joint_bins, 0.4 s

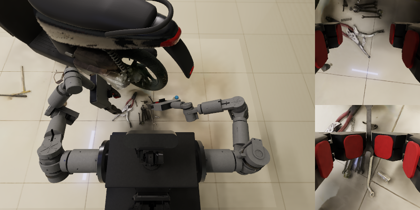R joints 165 -77 -32 93 33 -31 -80, 469 14 131, 32 49 -81, 37 -85 -37, 1. L joints -137 -70 130 -117 -64 115 13, 395 252 330, 3 -27 -96, -100 -9 0, 106. Camera -28 -15 1425, 36 -1 -93, 0 -100 1

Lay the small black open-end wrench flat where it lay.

128 109 135 112 168 105 85 0 128 128 128 128 128 128 128 255
